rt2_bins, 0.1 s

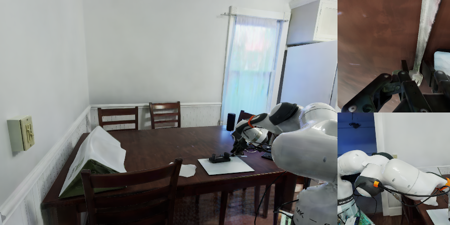R 415 -746 24, 57 -16 -81, -45 76 -47, 28. Camera 90 568 598, 55 -81 -22, -82 -57 2

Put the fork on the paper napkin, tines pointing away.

0 128 128 128 128 128 127 180
